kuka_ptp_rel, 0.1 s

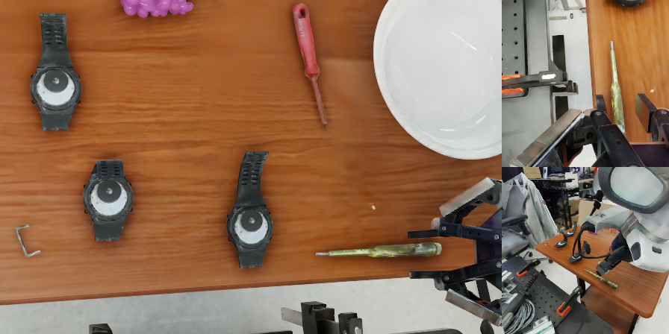R joints 17 30 -49 -127 52 115 23, 433 -165 63, -2 49 -87, 100 -2 -4, 36. Camera 445 198 719, 11 -27 -96, -3 -96 27

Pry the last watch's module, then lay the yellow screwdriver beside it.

PTP_REL {A1 0.10, A2 0.03, A3 -0.06, A4 0.00, A5 -0.07, A6 0.09, A7 0.22}
GRIP(36.0)
